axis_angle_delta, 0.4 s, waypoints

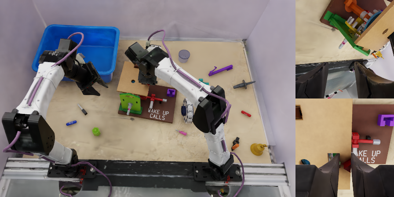R 352 -6 170, 49 -6 -87, -16 -99 -2, 17. L 288 189 206, 22 -45 -87, 49 -72 50, 44. Camera -158 -1 963, 47 0 -88, 2 -100 2

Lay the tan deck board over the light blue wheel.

right position: -0.2 0.0 -0.5; rotation: -0.20 0.98 0.04 1.0; gripper: 0.3
left position: 0.0 0.0 0.0; rotation: 0.78 -0.19 0.60 0.1; gripper: 4.4
